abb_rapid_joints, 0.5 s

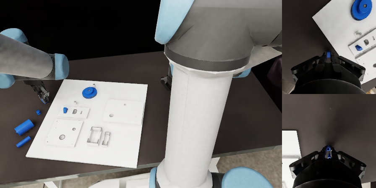R joints -194 -76 127 -141 -90 1, 467 -231 34, 0 0 -100, -26 -97 0, 14. L joints -189 -68 116 -138 -90 42, 538 304 32, 0 -1 -100, -77 -63 0, 12. Camera -127 -14 708, 67 -8 -74, -15 -99 -2
T_ROB_R: MoveAbsJ [-194.3,-76.4,127.4,-141.2,-90.3,0.6], vmax, fine, tool0;
T_ROB_R: g_MoveTo 14.1;
T_ROB_L: MoveAbsJ [-188.5,-68.2,115.6,-137.6,-90.3,42.3], vmax, fine, tool0;
T_ROB_L: g_MoveTo 11.7;

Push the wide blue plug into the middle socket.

T_ROB_R: g_MoveTo 0.2;
T_ROB_L: MoveAbsJ [-189.4,-72.7,114.7,-132.2,-90.3,39.4], vmax, fine, tool0;
T_ROB_L: g_MoveTo 0.5;
